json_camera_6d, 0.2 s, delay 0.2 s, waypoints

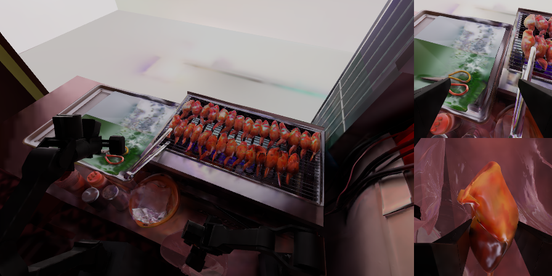R -26 423 748, -27 48 83, 46 -69 55, 43. L -363 7 673, 5 -19 98, 100 7 -3, 86. Camera 914, 0 -63 -78
{"right": {"position": [-0.026, 0.423, 0.748], "rotation": [-0.845, -0.534, 0.037, 0.462, -0.694, 0.553], "gripper": 0.043}, "left": {"position": [-0.363, 0.007, 0.673], "rotation": [0.059, -0.979, -0.193, 0.997, 0.067, -0.034], "gripper": 0.086}}

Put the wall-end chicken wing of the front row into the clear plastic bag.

{"right": {"position": [-0.024, 0.428, 0.753], "rotation": [-0.844, -0.535, 0.038, 0.463, -0.691, 0.554], "gripper": 0.037}, "left": {"position": [-0.363, 0.007, 0.673], "rotation": [0.059, -0.979, -0.194, 0.997, 0.066, -0.034], "gripper": 0.086}}
